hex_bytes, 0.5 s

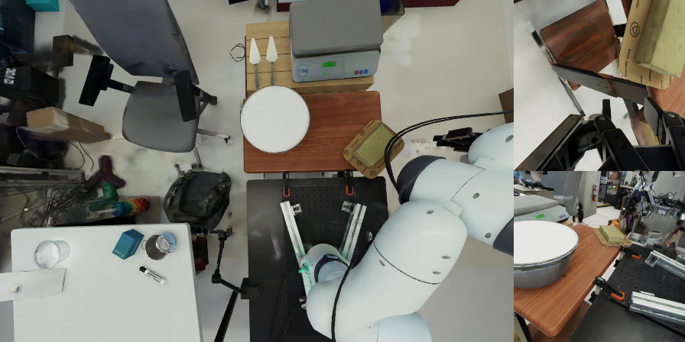R 621 755 168, -57 80 19, -73 -60 32, 38. Camera 844, -8 99 8, 100 8 0

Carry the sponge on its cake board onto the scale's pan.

7F98028057F97EC7FB8CA
